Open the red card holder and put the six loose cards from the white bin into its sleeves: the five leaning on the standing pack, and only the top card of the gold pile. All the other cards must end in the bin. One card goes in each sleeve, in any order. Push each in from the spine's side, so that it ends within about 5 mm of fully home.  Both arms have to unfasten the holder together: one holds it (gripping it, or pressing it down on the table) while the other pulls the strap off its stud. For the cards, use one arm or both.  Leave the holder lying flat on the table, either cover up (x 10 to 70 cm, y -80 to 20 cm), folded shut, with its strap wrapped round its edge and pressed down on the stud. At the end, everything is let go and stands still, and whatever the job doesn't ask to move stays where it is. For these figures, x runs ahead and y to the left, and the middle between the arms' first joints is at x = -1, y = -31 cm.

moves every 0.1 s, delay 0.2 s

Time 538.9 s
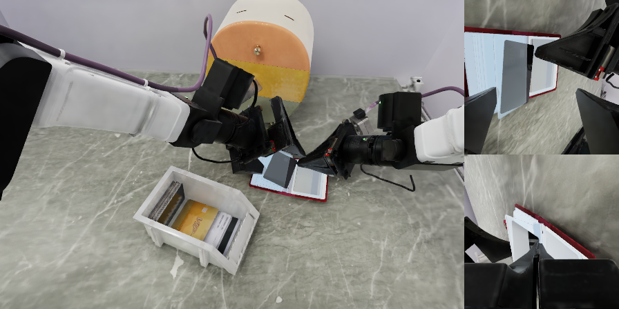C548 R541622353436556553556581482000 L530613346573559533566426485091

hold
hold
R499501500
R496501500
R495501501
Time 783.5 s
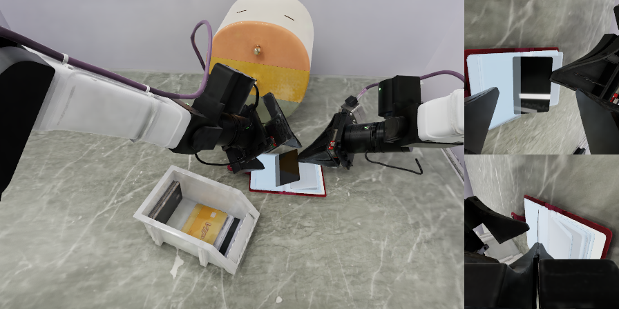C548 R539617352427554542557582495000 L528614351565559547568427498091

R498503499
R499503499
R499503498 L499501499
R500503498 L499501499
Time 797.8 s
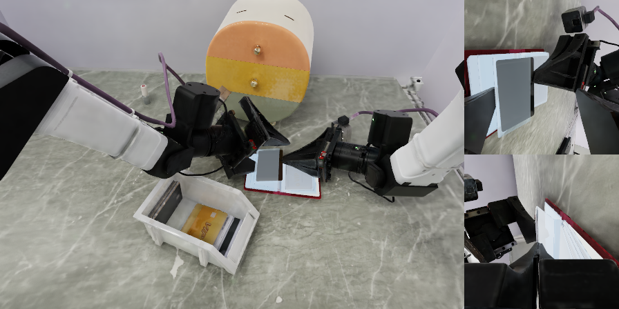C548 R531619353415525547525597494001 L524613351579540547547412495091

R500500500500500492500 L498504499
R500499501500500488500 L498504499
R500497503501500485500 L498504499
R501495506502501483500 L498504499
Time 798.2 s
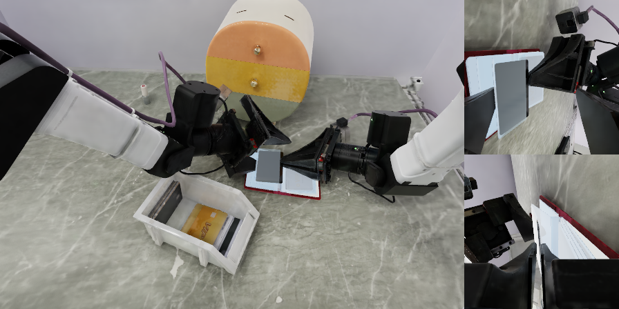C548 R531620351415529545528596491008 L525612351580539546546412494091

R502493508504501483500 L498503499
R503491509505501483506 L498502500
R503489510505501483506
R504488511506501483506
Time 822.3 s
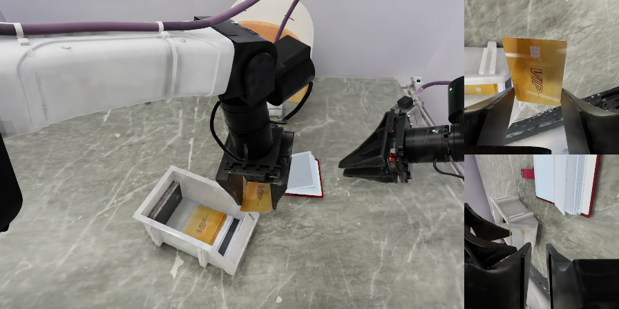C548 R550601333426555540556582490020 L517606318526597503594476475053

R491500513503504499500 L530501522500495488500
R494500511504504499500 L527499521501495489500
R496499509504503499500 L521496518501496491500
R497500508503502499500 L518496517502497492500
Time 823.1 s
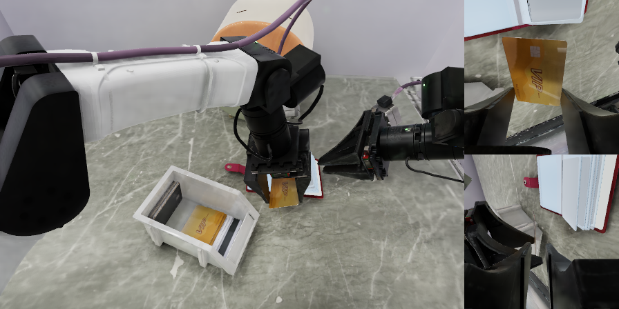C548 R544603336428555542556582489020 L528612323535594501592466483053

R497500506503501499500 L515496515502498493500
R497501506 L515495515502498493500
R498500506 L513494514502498493500
R499499506 L510493512502499494500
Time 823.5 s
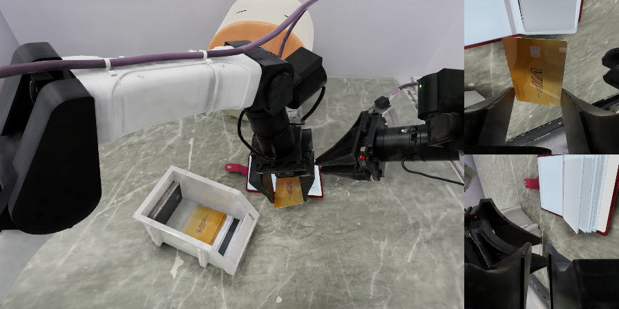C548 R543604336428555542557582489020 L530614324537593501592464484053

R501499506 L508492511502499494500
R501499505 L507491511503499495500
R501499505 L507491511503499495500
R500499505 L506491511503499495500
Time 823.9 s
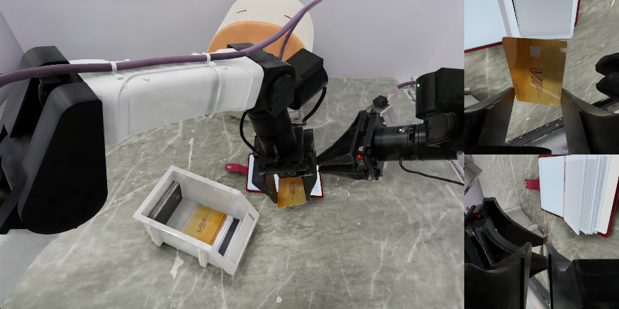C548 R543604336428555542557582490020 L531614325538593501592463485053

R500499504 L506492510503499496500
R500500503 L504494507502500497500
L503497504
L501499500
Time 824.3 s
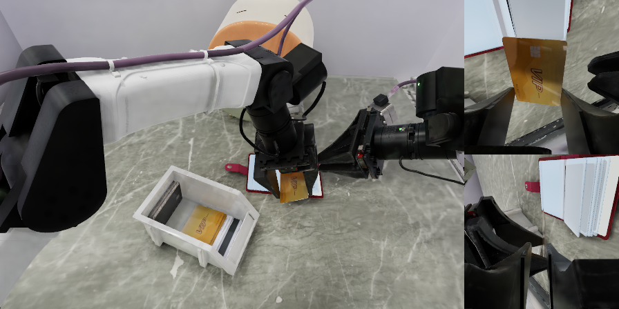C548 R543603337429555544557582490020 L532612327541591503591460485053

L500502499
L499503498
L499503498
L499502498
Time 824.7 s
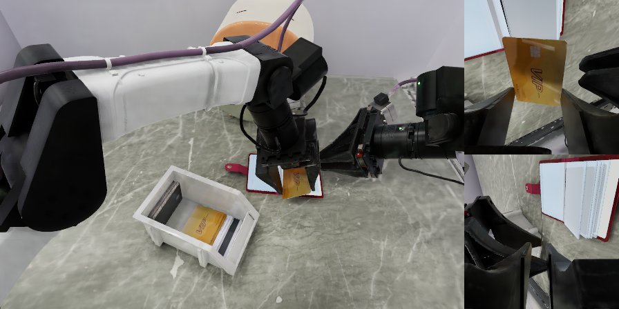C548 R543603338429555544557582491020 L533611328542591504590459485053

L499501498
L499501498
L499501499
L499501499
L499501499
R499502500
R497504500
R496505500
R495506501
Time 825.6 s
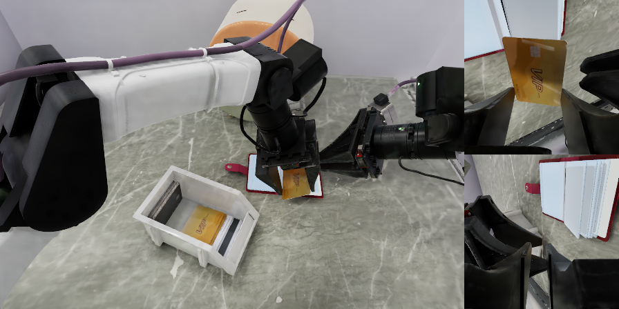C548 R543604337429555544557582491020 L533612328542591504590459485053

R495506503
R496506504
R496506504500501500496
R496506504
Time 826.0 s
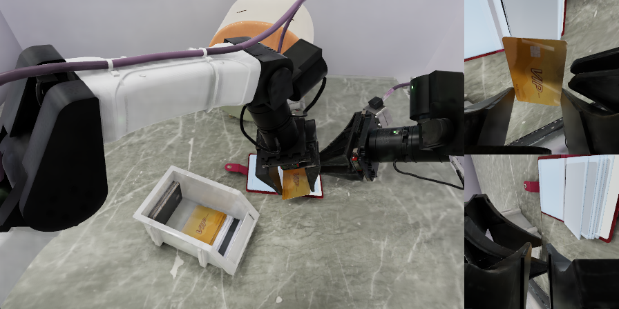C548 R541605337428555543557582490020 L533612328542591503590459485053

R497504504
R499502503
R500501503
R501500503
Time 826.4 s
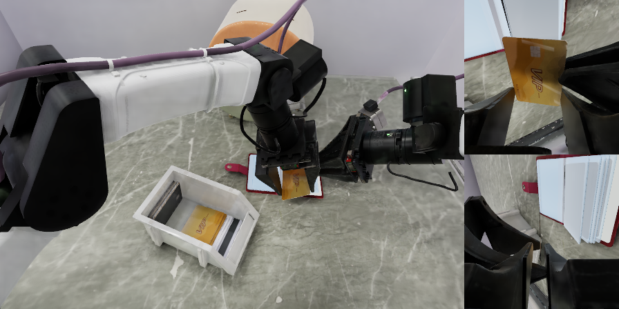C548 R540607337429555543557582490016 L533612328542591503590459485053

R501500502
R501500502
R501500502
hold
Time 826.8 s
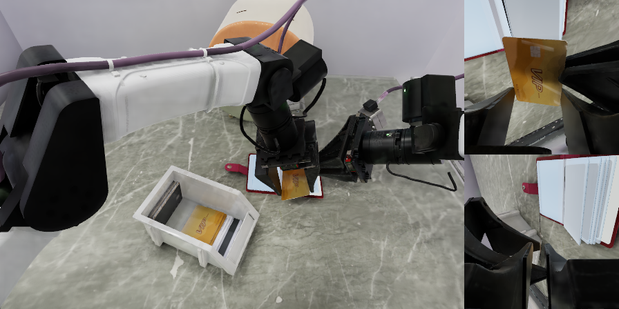C548 R540607337429555543557582490016 L533612328541591503590460485053

hold
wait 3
R501500501500500500495
R500500501500500500495
R500500501501500500492
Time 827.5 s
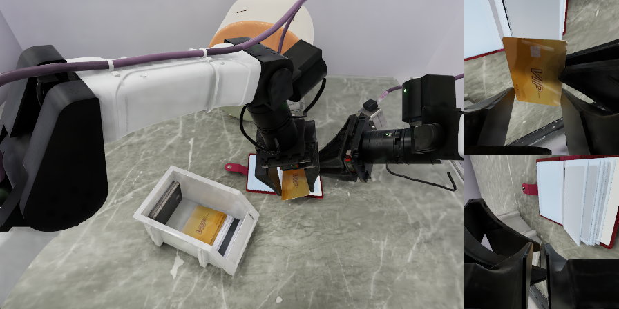C548 R540607338429555544557582490015 L533612328541591503590460485053

R500499501501500500494
R500499501501500500495
R500499500500500500495
hold
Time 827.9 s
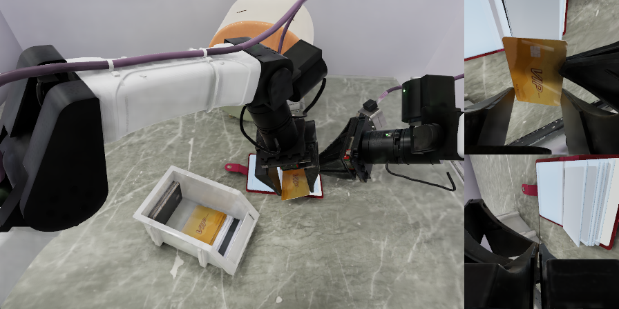C548 R540607338429555544557581490002 L533612328541591503590460485053

hold
hold
hold
R500499500500500501505
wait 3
L500500500500500500514
R500499500 L500500500500500500514
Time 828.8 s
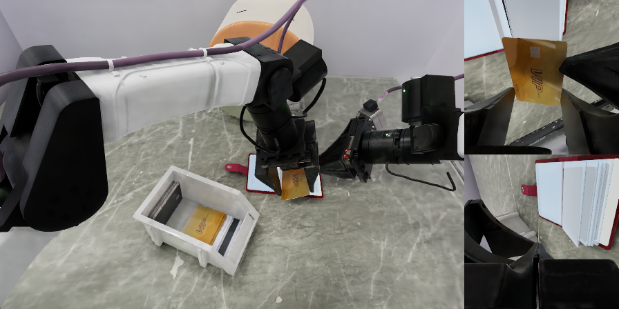C548 R540607338429555544557581490000 L533612328541591503590460485053

L500500499500500500511
L500500499
L496488500
L491478500
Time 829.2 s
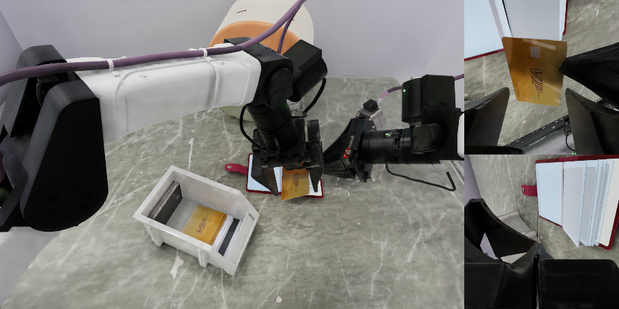C548 R540607338429555544557582490000 L533612328541591503590460485066

L487468503500499499500
L486459506
L487461513505495493505
L490464518509492488505
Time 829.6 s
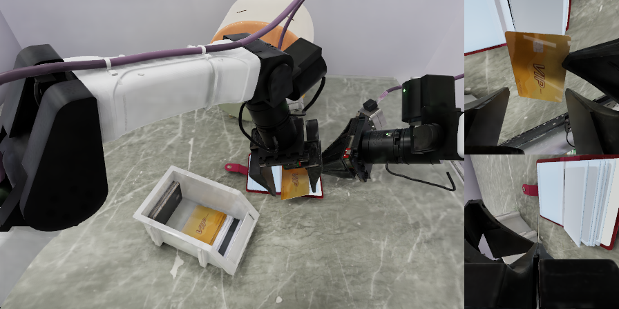C548 R540607338429555544557582490000 L531610327539592501591461486066

L493470521512490484508
L500470527516488481505
L507468535518486478508
L509469538519485477505
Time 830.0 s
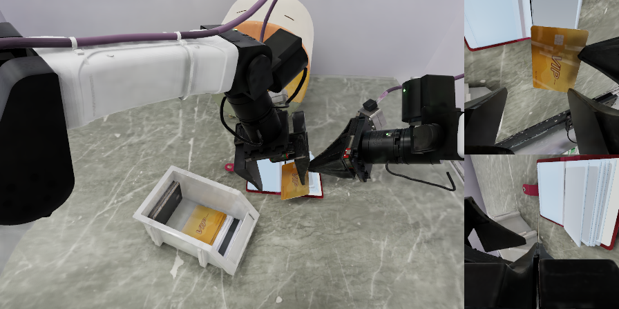C548 R540607338429555544557582490000 L525608330544590507590457490074

R504504508 L509469540520485477508
R508507518500498500500 L508468541520484477505
R510510527 L507466542521484477508
R513508534502496499500 L506463542521484476504
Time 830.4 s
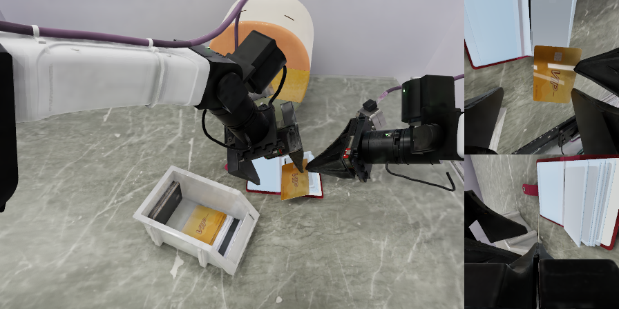C548 R540609338428555542556582489000 L525609336554581521584445495083

R513505533503495499500 L505463541521484477507
R512504528503495499500 L505462539520484477505
R509504520502495499500 L506461534518487481500
R505502509501496500500 L505465527514490484500
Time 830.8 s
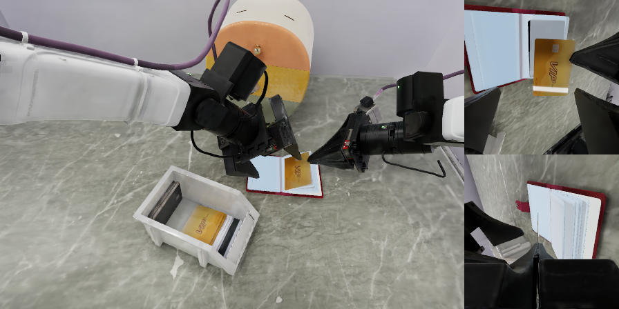C548 R544612349427555542556582490000 L525610343562570536576434498091

R502499503501497500500 L504468522512493488500
R501497501 L501476518510494490500
R501496501 L499482514508495493500
R502497501 L498486512507496494500
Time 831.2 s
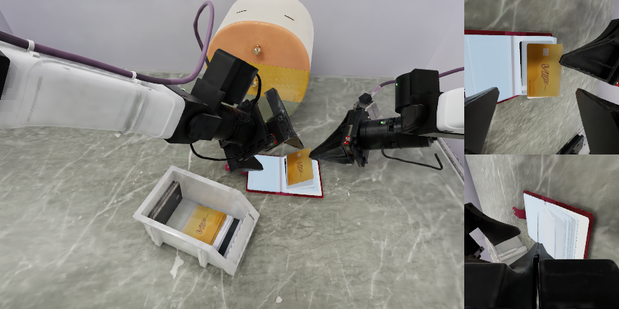C548 R545613351427555540556582491000 L527608347565562543570429497091

R502497502 L498487511506496494500
R502497502 L498490511505496495500
R501497503 L498493511505496495500
L498493510505496496500
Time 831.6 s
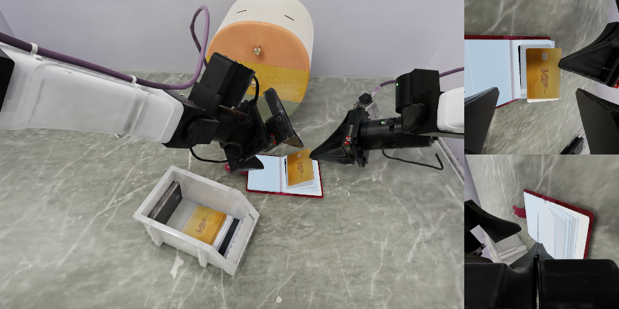C548 R545613351426554540556582492000 L527609347566560545569427496091

L498494510504496496500
L497494509503496497500
L498493509503496497500
L498494509503496497500
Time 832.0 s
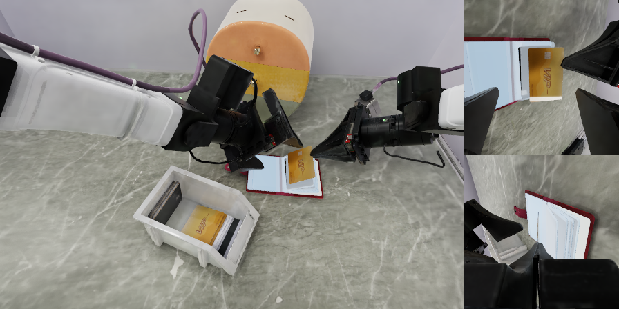C548 R545612351426554540557582493000 L527609347567559545568427495091

L497494509503496497500
L497494509503496497500
L498494508503497497500
L499494506502498498500
L500494503
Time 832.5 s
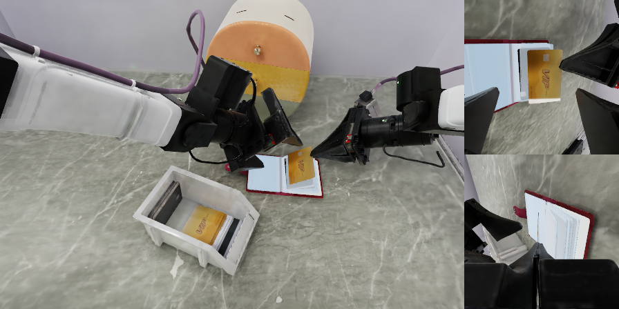C548 R545613351426555540557582493000 L527609349567557547567426495091

L500496501
L500497500
L500498499
L500498499
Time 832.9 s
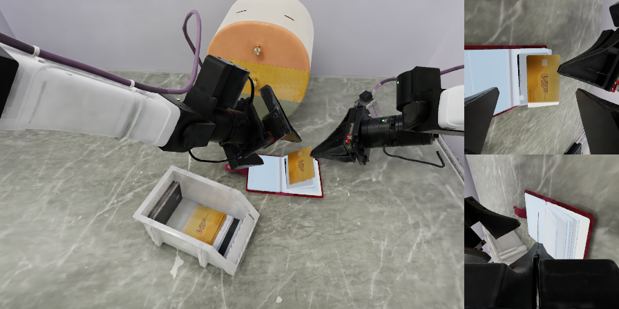C548 R545613351426555540557582493000 L527608350567556549566425495091

L500498499
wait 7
R498501500500500500490 L499502501
R496502501 L498505502499499501500
R494504501 L497508503
R494505502 L496511503
R492506501 L497513503498499502500
R490507500 L497516501498499502500
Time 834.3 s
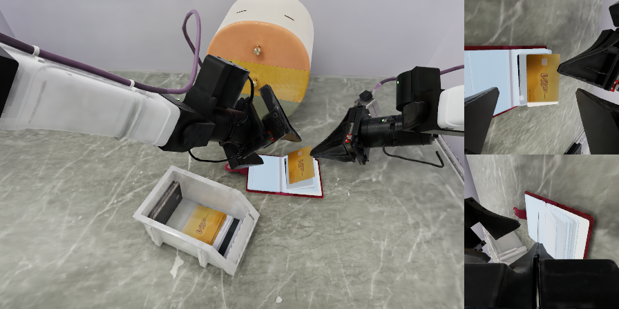C548 R545613352426554541556582493000 L526608350567556549566425496091

R490507500 L498518501497499502500
R490508499 L499521500497500503500
R493508498 L499521500497500503500
R493508498499502498500 L499524499496500503500
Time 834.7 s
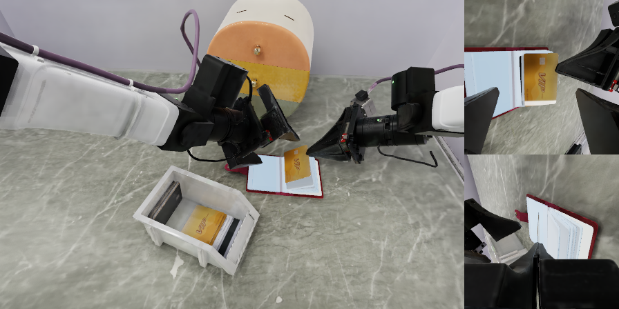C548 R543613353426553540556583494000 L526608350567556549566425496091

R493510498498502498500 L498527499496500503500
R494510497498502498500 L498527499496500503500
R496511495497502498500 L498525500496500503500
R498512494497502498500 L498522500497500503500
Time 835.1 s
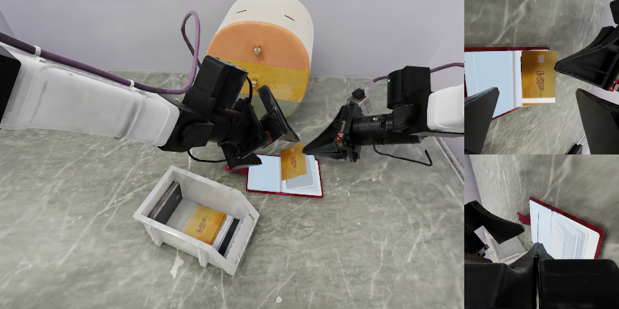C548 R541613354425552541555583495000 L526609350566557549566425496091

R499512494497502498500 L498520500497500503500
R499512493497502497500 L499520500497500503500
R499512493497502497500 L499520500497500503500
R499510494497501498500 L499518500497500502500
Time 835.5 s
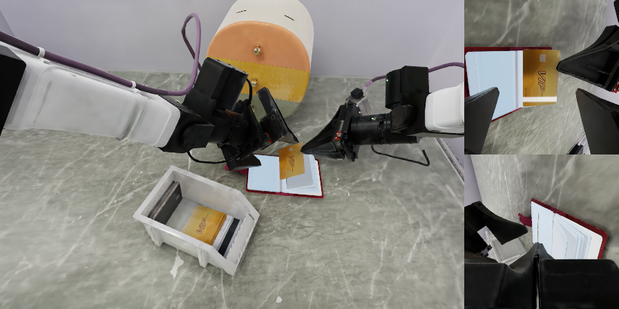C548 R541613354425552542555583495000 L526610350566557548567426497091

R499505497 L499510500
hold
hold
hold
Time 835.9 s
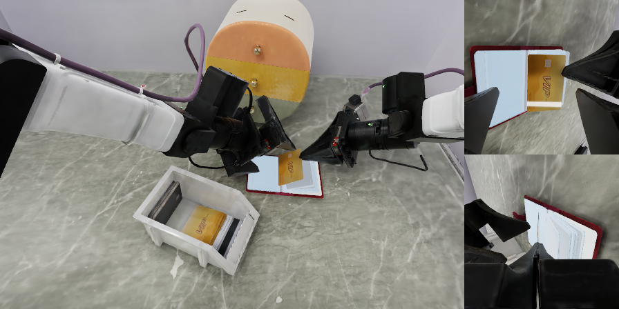C548 R541616353427554541556582492000 L525615350565560547568427499091

hold
R500500500
R500501500
R500502500
R499503499
R499503499501499500500
R499503499
R499504498
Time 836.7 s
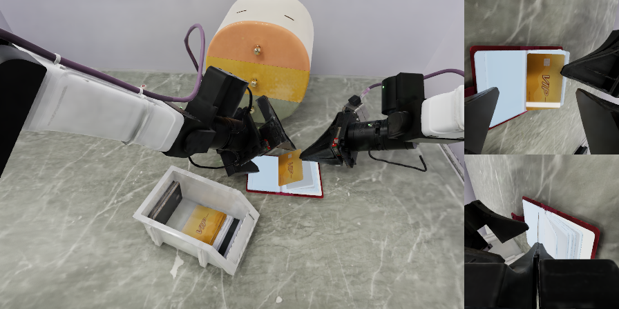C548 R541617353427554541557582492000 L525615350565560547568427499091

R499504498
R499504498
R499502499
hold
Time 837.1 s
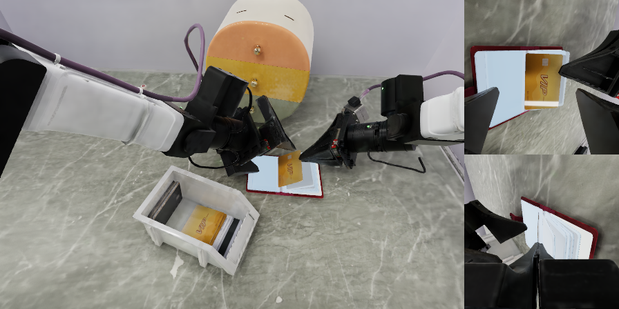C548 R541617353427554541557582492000 L525615350565560547568427499091

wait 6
R500501499
hold
hold
R499501499
R497502499
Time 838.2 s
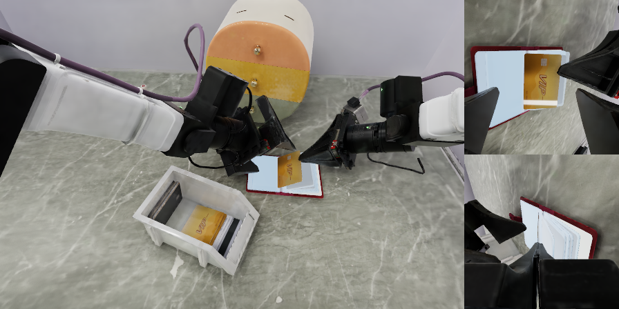C548 R541618353427554541557582493000 L525615350565560547568427499091

R496502499
R495502499
R495502500
R496502500
R495502500
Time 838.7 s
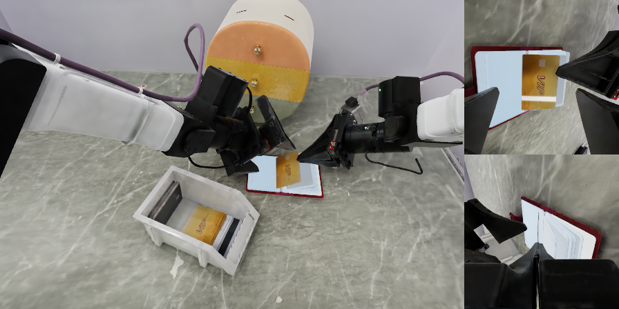C548 R539618353426554541557582495000 L525615350565560547568427499091

R494502500
R492503500
R492503501
R494503500
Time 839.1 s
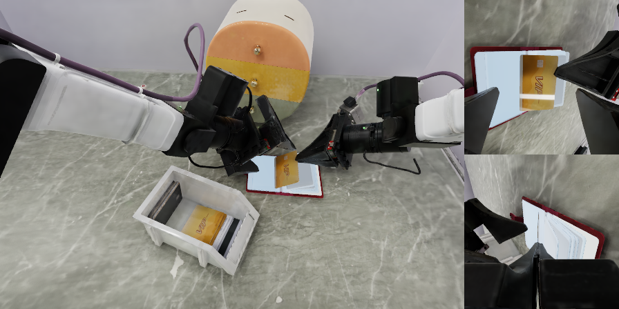C548 R538618353426553541557582495000 L525615350565560547568427499091

R496503500
R497503500
R498503500
R498503500
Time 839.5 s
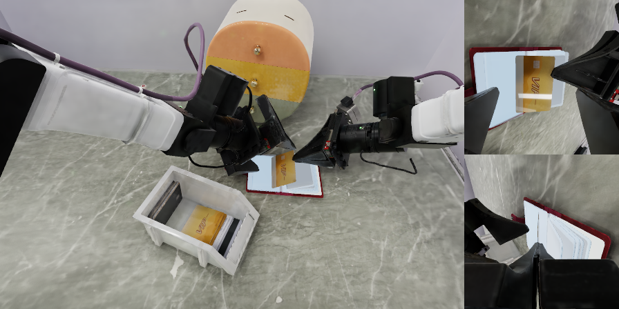C548 R537618353426553541556582496000 L525615351565560547568427499091

R499503500
R499503500
R500502500
R500502500
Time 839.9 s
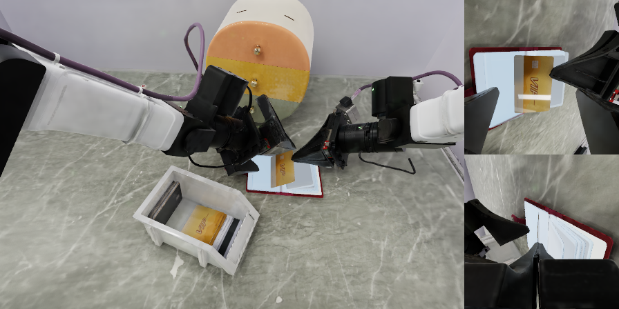C548 R537618353426553541556582495000 L525615351565560547568427499091

R501502499
R501502499
R501502499
R501502499
R500502499
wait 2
R499502499500500501500
R497502499500500503500
R495503499500500505500
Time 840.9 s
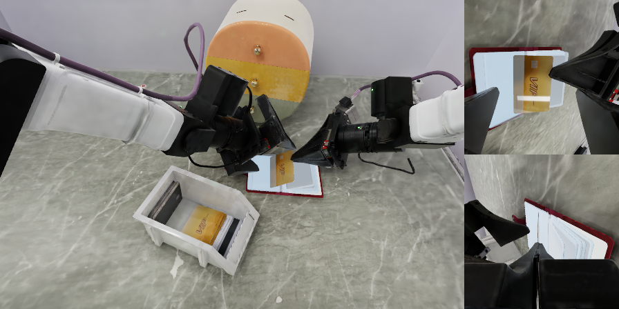C548 R537618353426553541556583494000 L525615351565559547568427499091

R494502500501500507500
R493502499501500508500
R493501500501499508500 L500502499
R493500500502499508500 L500502499
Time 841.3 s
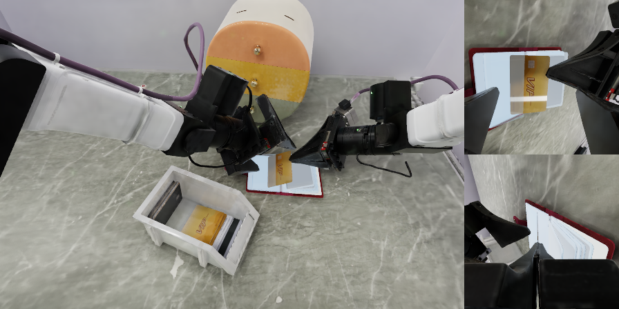C548 R535619353424550542552585493000 L525614351565559548568427499091

R492500500502499508500 L500502499
R492499500502499507500
R492500500502499507500 L500501499
R491500500502498507500
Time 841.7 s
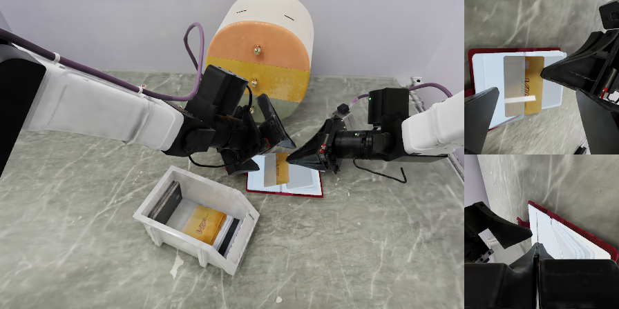C548 R534620353422545543547588493000 L525614351565559548568426498091

R490500500502498506500 L500501498
R489501499502498506500 L500502498
R489501499503498506500 L500502498
R489502499503498506500 L500502498
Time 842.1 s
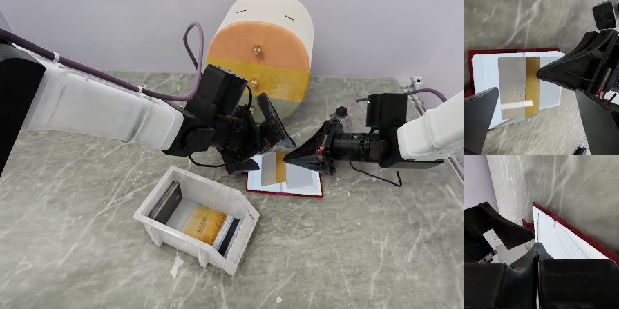C548 R532620354419540543541591493000 L525614351565559548567426498091

R490503498502498506500 L500503497
R491503497502498504500 L500503497
R493503496501498502500 L500504497
R497503496 L500504497
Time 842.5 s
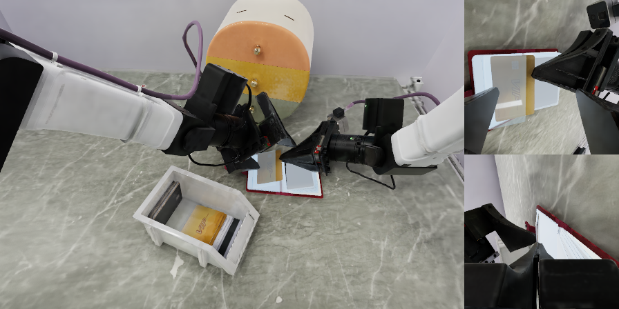C548 R530620355417535544537593495000 L525613351565558548567426498091

R497502496 L500504497
R497502496 L500504497
R497502495 L500504497
R498502496 L500504497
R498502496 L500504497
R498502496 L500504497
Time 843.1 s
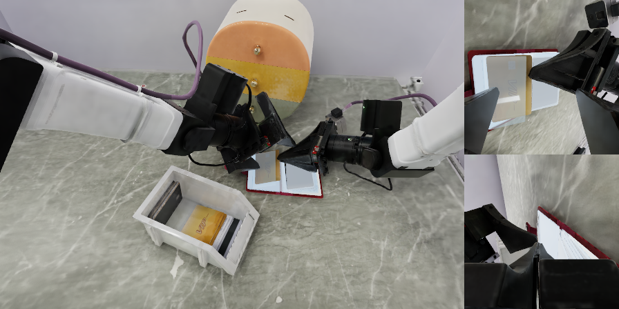C548 R530620355417535545537593495000 L525613351565558548567426498091

R498502496 L500504497
R498502496 L500504497
R498502496 L500504498
R498502496 L500504497
R498502496 L500502498500500501500
R498502496500498499500 L500499498
R498502495 L500499498
R499502495499498498500 L500499498
R499502495499498497500 L500499497
R499501495499498496500 L500499497
R499501494499498496500 L500499498
R499500494500498495500 L500499498
R499500494500498496500 L500499498
R499500495500498496500 L500499498
R500500495499498497500 L499500499
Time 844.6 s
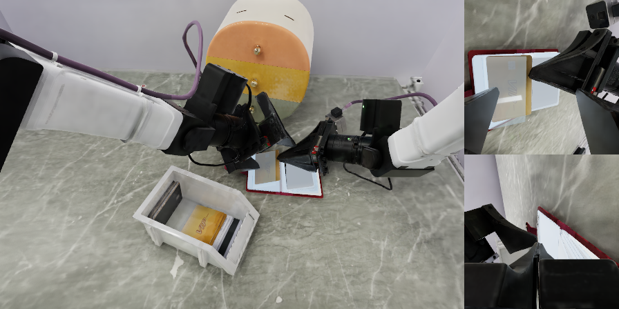C548 R530620355418536545538592496000 L525613351565558548567426498091

R500500495499498497500 L499501499
R499500495499497498500
R498500495499497498500
R498500495499498498500
